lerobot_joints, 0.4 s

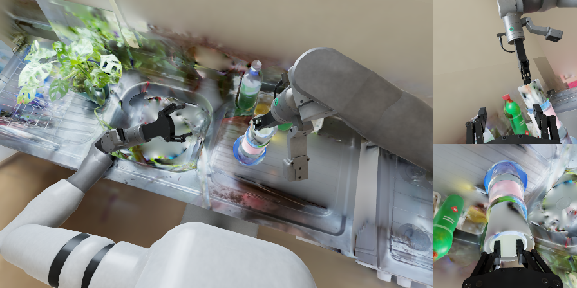R joints 134 23 -115 -98 5 -50 56, 384 -25 417, 18 11 -98, -49 87 1, 22. L joints 20 58 3 -104 -64 -48 -56, 343 187 405, 31 -84 45, -80 -49 -35, 69. Camera 141 38 923, 30 8 -95, 27 -96 0
{"right_j1.pos": 134.4, "right_j2.pos": 23.3, "right_j3.pos": -115.2, "right_j4.pos": -98.2, "right_j5.pos": 5.5, "right_j6.pos": -50.3, "right_j7.pos": 56.1, "right_grip.pos": 31, "left_j1.pos": 20.2, "left_j2.pos": 57.6, "left_j3.pos": 3.1, "left_j4.pos": -103.7, "left_j5.pos": -63.7, "left_j6.pos": -47.9, "left_j7.pos": -56.0, "left_grip.pos": 96}

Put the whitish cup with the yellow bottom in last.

{"right_j1.pos": 133.8, "right_j2.pos": 23.4, "right_j3.pos": -114.7, "right_j4.pos": -98.4, "right_j5.pos": 5.4, "right_j6.pos": -50.2, "right_j7.pos": 56.6, "right_grip.pos": 26, "left_j1.pos": 20.2, "left_j2.pos": 57.6, "left_j3.pos": 3.1, "left_j4.pos": -103.7, "left_j5.pos": -63.7, "left_j6.pos": -47.9, "left_j7.pos": -56.0, "left_grip.pos": 97}
